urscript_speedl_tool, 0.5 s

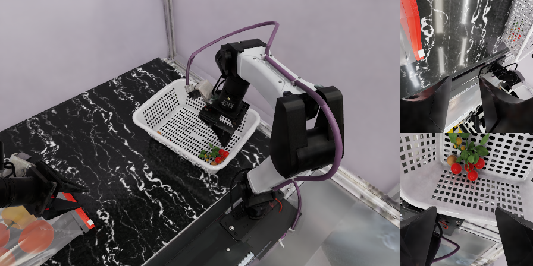R 80 561 468, -25 97 -1, 44 12 89, 79. L -288 552 268, 41 78 48, 47 -63 62, 40. Camera 698, 0 77 64, 100 0 0

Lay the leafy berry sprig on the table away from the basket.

speedl(in_tool([0.000, -0.001, 0.001, 0.00, 0.00, 0.00]), a=5) # right
rq_move(23) # right
speedl(in_tool([-0.034, 0.016, -0.004, -0.30, 0.03, -0.06]), a=5) # left
rq_move(138) # left
